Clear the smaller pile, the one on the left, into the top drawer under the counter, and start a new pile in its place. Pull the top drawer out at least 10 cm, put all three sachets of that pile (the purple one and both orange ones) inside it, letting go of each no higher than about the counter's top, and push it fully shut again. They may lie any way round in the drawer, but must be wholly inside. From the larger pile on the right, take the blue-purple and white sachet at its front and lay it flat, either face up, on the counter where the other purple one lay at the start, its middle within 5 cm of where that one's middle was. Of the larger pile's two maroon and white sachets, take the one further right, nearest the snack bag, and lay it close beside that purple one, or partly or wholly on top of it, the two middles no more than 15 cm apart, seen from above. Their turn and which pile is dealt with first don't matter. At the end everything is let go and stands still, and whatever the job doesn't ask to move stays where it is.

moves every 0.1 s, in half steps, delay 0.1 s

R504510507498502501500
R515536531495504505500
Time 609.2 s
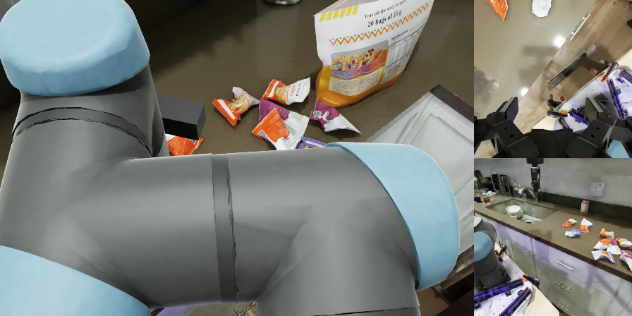C558 R474615293498600499597501475085

R534578561491508511500
R557622584486512516500
R582658593483518521500
R604684590485522527500
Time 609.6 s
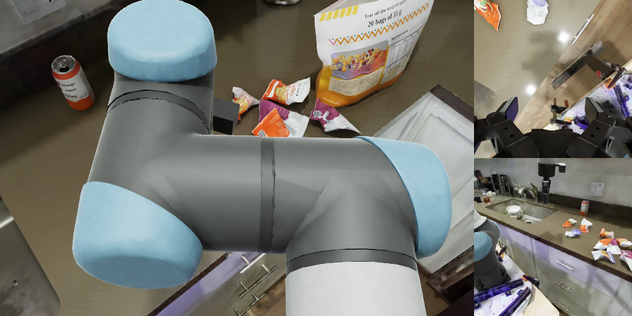C558 R483633307489599492595508468085

R622702574487526535500
R632710549492528538500
R632710519497532540500
R621698493502534539500
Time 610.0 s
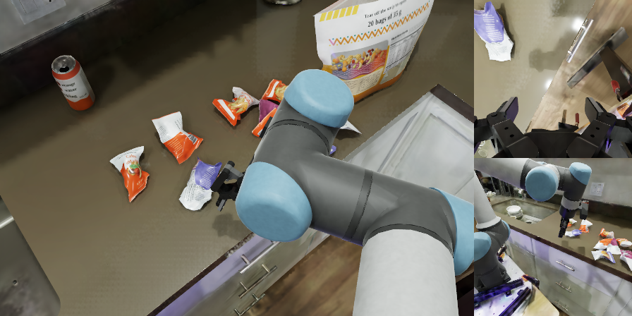C558 R506670318466594491584526452085

R602678472507534540500
R581652461510532535500
R558624455512530530500
R540594458513526523500
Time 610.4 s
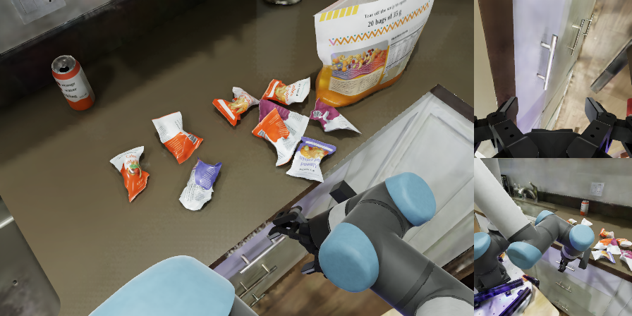C558 R523699313446584506564546438085

R524566466511522518500
R511538478508514512500
R501516489504506505500
R496504495
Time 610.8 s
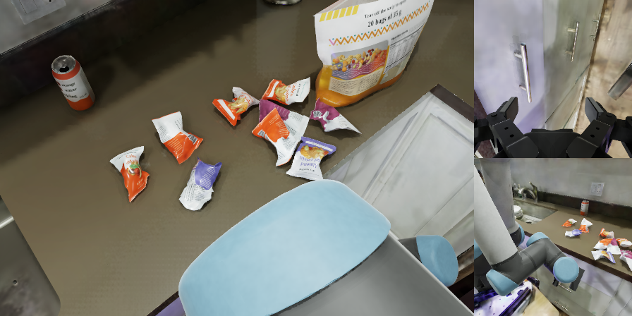C558 R527707308440578517553555435085

R495502497
R495502497
R495502497
R495502497
hold
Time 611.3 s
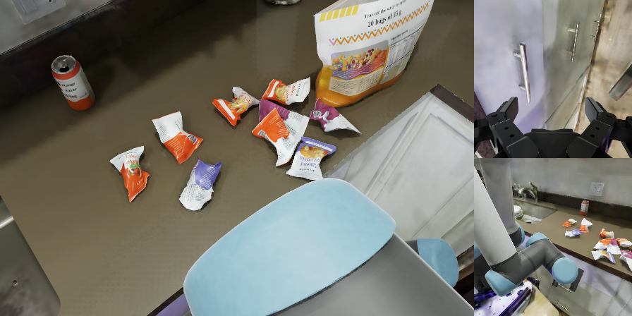C558 R526707308440578517554554435085

hold
hold
R492504508500500500460
R484506517500500500460
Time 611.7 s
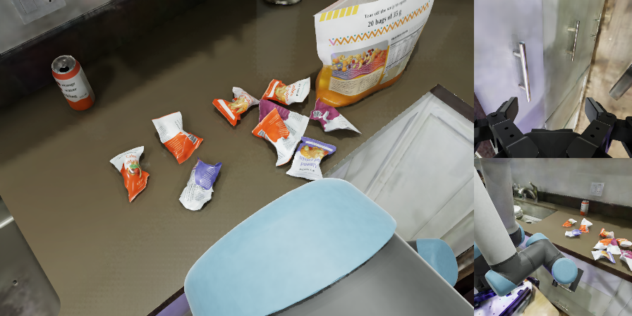C558 R526708308440578516554554435084

R480508524500500500460
R480508524500500500460
R486506518500500500474
R484506519500500500483
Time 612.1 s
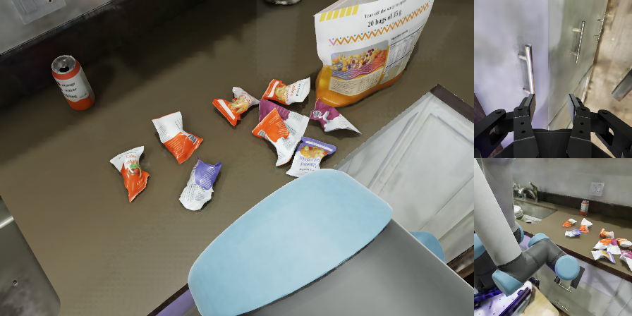C558 R522709312440578516553554435028

R486506523
R480508526
R482508526
R482508526
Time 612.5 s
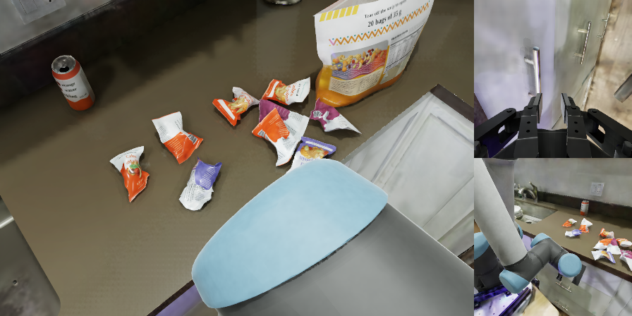C558 R519711316440578516553554435025

R482508526
R484506523
R485510521
R486514523
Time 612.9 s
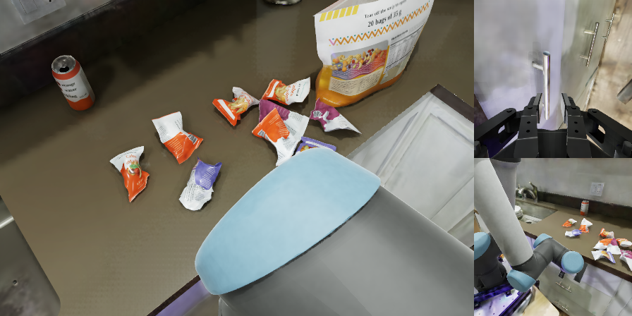C558 R515712320440578516553554435025

R488514518
R492516515
R496518509
R498522509
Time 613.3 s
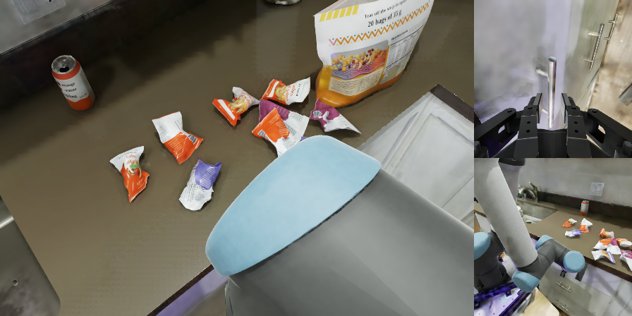C558 R513715322440578516553554435025

R498522507
R499514504
R501506504
R510500493
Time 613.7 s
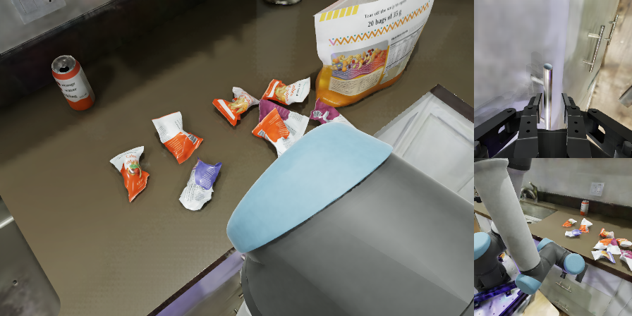C558 R513718323440578516553554435025

R518500483
R522500475
R523500477
R523500477
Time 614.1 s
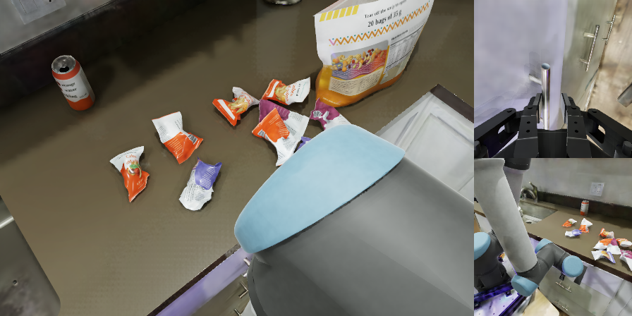C558 R516718320440578516553555435025

R524498475
R524498473
R524498473
R524500473
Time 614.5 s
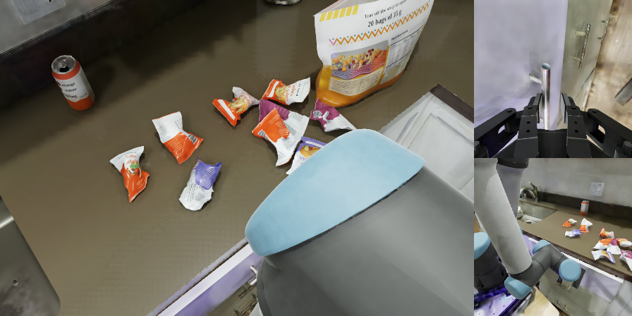C558 R519718315440578517553555435025

R525500472
R521500478
R521500478
R522500475
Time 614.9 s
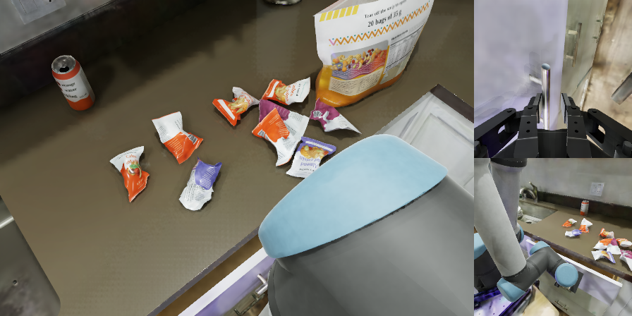C558 R523718311440578516553555435025

R525498472
R525498472
R524498473
R524500473
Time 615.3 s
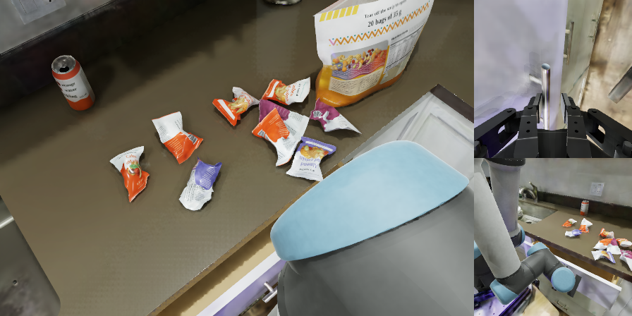C558 R527718306440578516553555435025

R517500481
R517500481
R519500478
R519498478
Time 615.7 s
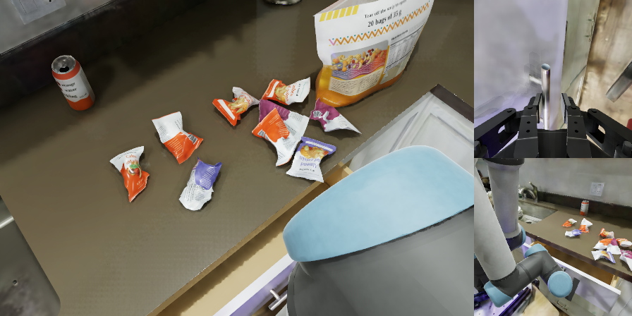C558 R530718303440578517553555435025

R516498481
R515498486
R513480486
R509460489
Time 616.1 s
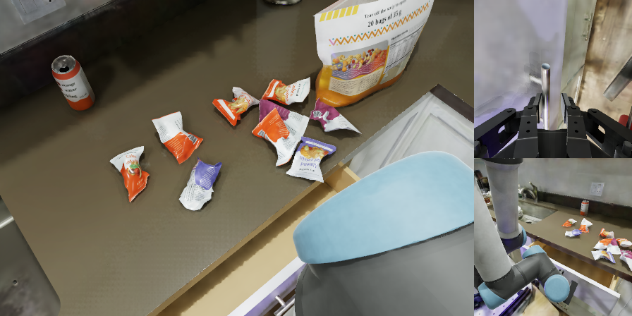C558 R532718300440578516553555435025

R507440494
R506436498
R506416500
R506398500
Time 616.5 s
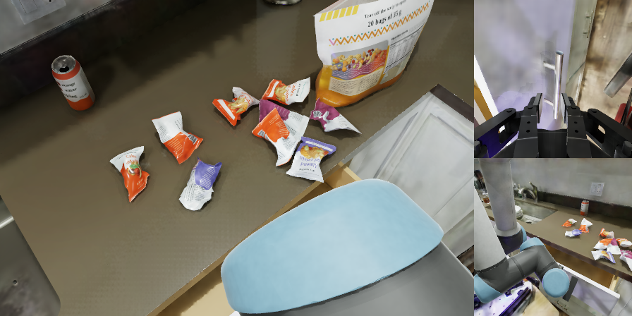C558 R532706299439578516553555435025

R494392514503494495509
R479400529504486493509
R460416549507476488527
R448426560506470486519
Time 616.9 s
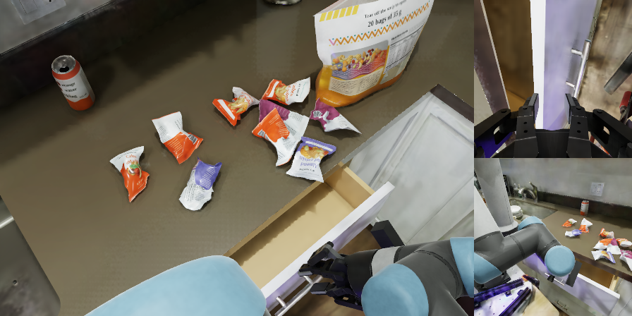C558 R528688303441580513560554441035

R440432567508466483535
R440432569508466483522
R450440558508470485528
R459452547505476488515
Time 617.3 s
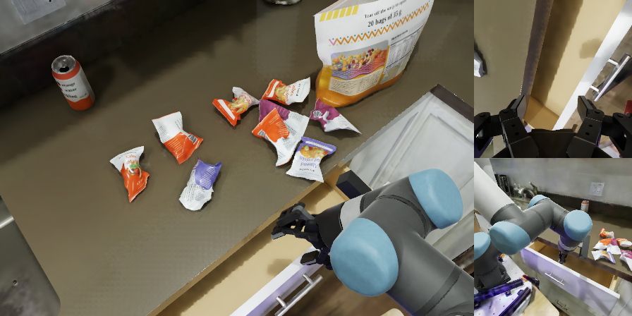C558 R518676315448585506576550458071

R479472522502486493510
R493486510
hold
hold
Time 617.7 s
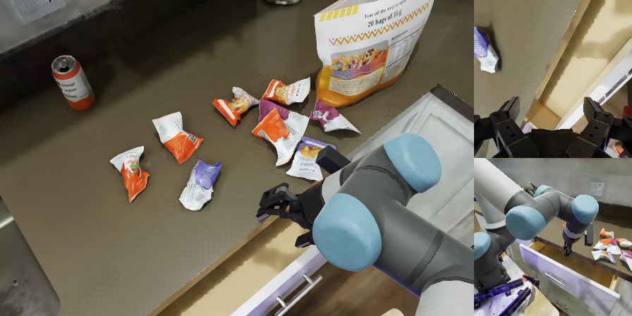C558 R515673318450586503580548463081

hold
R500496508501496498500
R496492530504482491500
R487488564505462482500
R470484600509442473500
R445484631512428468500
